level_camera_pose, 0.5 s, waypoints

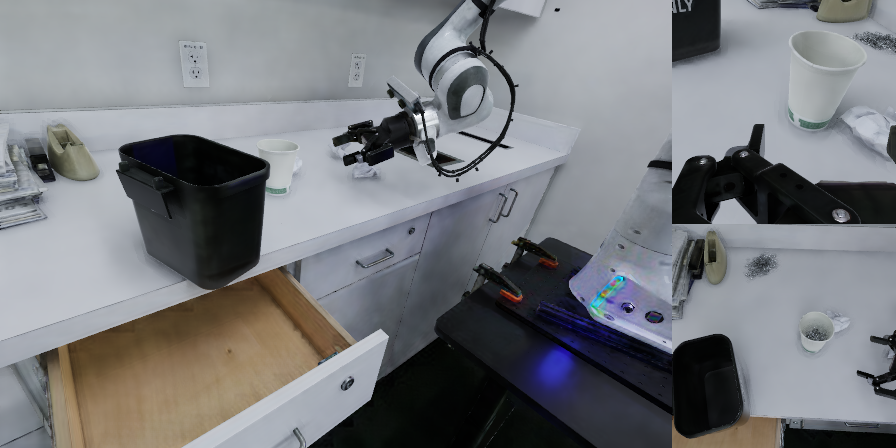R 30 233 719, -91 36 -20, -26 -12 96, 88. Camera 334, 6 50 86, 99 -11 0
R507558430409536480474488596088

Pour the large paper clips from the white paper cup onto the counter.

R501560429406531484483501599088
